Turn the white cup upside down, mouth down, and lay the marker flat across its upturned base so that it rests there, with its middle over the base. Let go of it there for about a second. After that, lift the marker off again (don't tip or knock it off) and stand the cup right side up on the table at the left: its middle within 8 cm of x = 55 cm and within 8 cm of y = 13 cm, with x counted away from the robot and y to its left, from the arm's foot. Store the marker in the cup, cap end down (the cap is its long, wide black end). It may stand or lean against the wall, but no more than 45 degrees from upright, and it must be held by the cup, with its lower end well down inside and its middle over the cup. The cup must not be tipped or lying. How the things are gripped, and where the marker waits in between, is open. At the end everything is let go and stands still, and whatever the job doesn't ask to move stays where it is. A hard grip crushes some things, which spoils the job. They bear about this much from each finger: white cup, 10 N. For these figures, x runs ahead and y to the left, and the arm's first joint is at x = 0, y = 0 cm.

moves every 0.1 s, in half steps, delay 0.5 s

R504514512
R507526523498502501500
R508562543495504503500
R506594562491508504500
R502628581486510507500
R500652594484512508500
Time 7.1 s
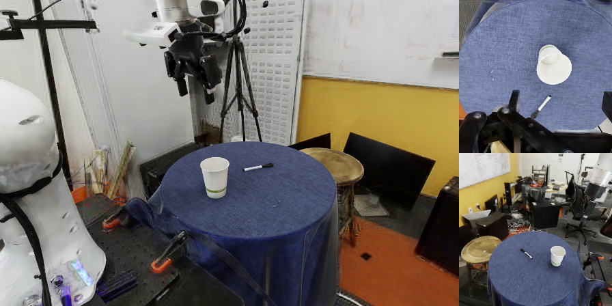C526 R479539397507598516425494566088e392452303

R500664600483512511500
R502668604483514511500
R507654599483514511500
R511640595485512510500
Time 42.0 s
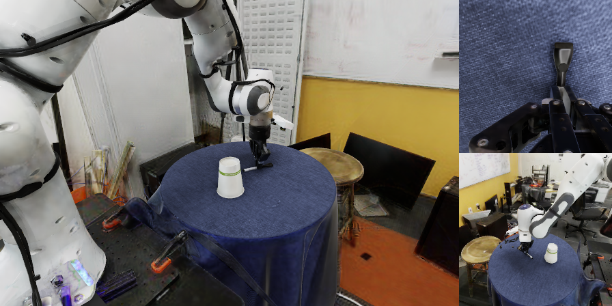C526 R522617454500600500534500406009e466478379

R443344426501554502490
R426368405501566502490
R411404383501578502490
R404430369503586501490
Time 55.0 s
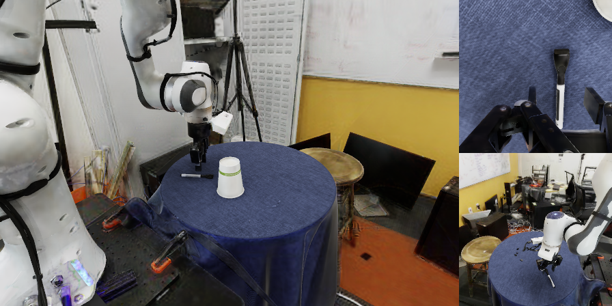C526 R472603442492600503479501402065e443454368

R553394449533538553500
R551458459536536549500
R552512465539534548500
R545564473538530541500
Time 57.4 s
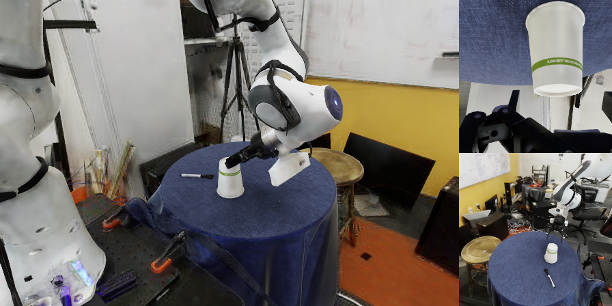C526 R501588415448564556427500432088e461457347

hold
hold
hold
hold
R498506510
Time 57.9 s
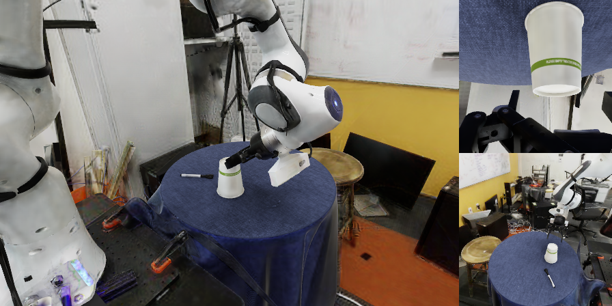C526 R500588415448564556427500432088e461457347

R495512521
R483522533
R477534545
R475548544
R476558541
R483556524
R491552509
R501540502
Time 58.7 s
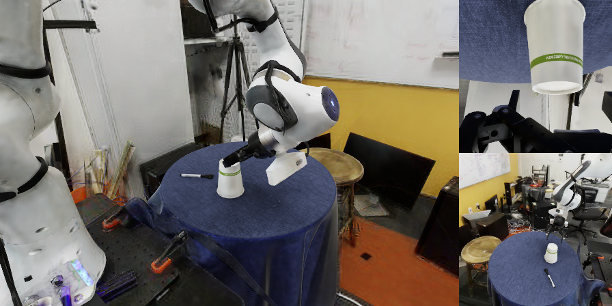C526 R498588418447563557427500432088e461457347

R508530503
R511524504
R512522505
R512520505498502496482
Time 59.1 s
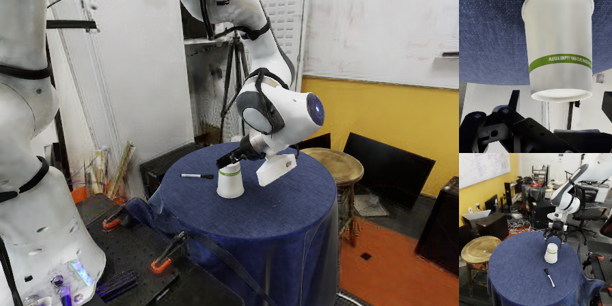C526 R493593422446563556427499431088e462458349

R512520505498502496482
R507518505499502498485
R505514506499500498495
R504508504
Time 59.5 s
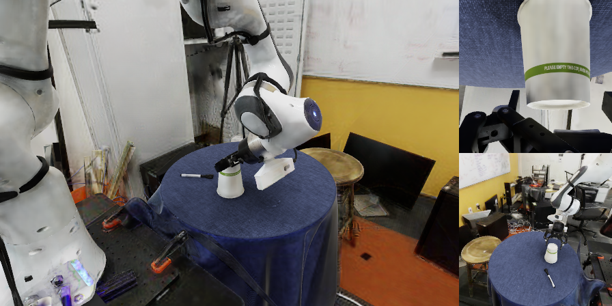C526 R493595422446563556427499431088e463459350

R504504504
R506500504
R505498502
R504498498
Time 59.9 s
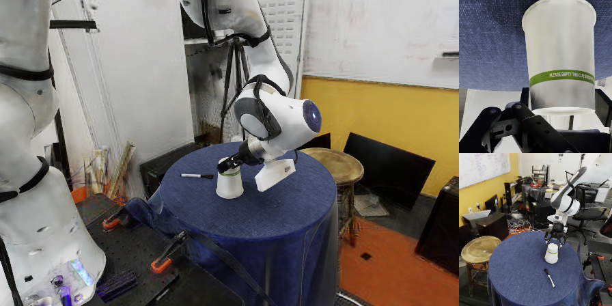C526 R493597422448564556426500432070e463460350

hold
hold
R500502500
R501504502
